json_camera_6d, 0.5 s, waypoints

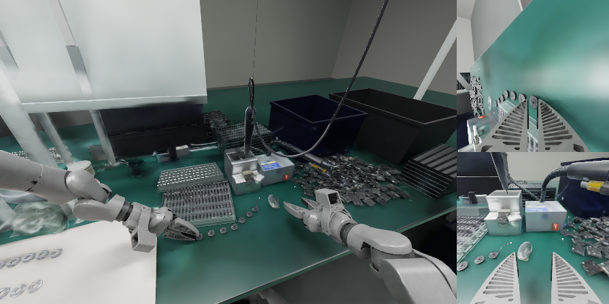R 255 196 703, -22 -4 97, 97 -15 21, 67. L -125 299 665, 73 48 49, -66 69 30, 17. Base. Camera 640, 0 -84 -55
{"right": {"position": [0.255, 0.196, 0.703], "rotation": [-0.136, -0.988, -0.072, 0.966, -0.148, 0.213], "gripper": 0.067}, "left": {"position": [-0.125, 0.299, 0.665], "rotation": [0.192, 0.538, -0.821, -0.659, 0.690, 0.298], "gripper": 0.017}, "base": [0.000, 0.000, 0.000]}

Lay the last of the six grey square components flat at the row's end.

{"right": {"position": [0.255, 0.196, 0.703], "rotation": [-0.128, -0.988, -0.083, 0.968, -0.142, 0.207], "gripper": 0.068}, "left": {"position": [-0.149, 0.252, 0.627], "rotation": [0.192, 0.538, -0.821, -0.659, 0.690, 0.298], "gripper": 0.018}, "base": [0.000, 0.000, 0.001]}
